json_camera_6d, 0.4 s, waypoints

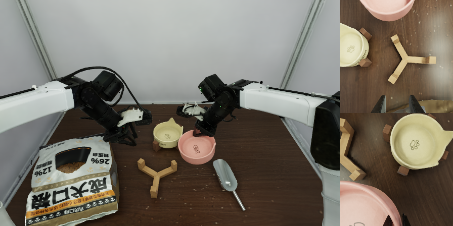R 98 73 750, -41 55 73, 35 -64 68, 13. L -117 85 655, 53 61 58, -1 70 -72, 28. Camera 669, 0 -78 -63
{"right": {"position": [0.098, 0.073, 0.750], "rotation": [-0.846, -0.529, -0.068, 0.347, -0.642, 0.684], "gripper": 0.013}, "left": {"position": [-0.117, 0.085, 0.655], "rotation": [0.846, -0.376, -0.379, -0.012, 0.697, -0.717], "gripper": 0.028}}

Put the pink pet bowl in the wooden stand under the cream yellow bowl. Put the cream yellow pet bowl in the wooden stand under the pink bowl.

{"right": {"position": [0.028, 0.080, 0.744], "rotation": [-0.902, -0.432, -0.014, 0.344, -0.737, 0.582], "gripper": 0.000}, "left": {"position": [-0.148, 0.114, 0.628], "rotation": [0.847, -0.343, -0.406, -0.091, 0.659, -0.746], "gripper": 0.028}}
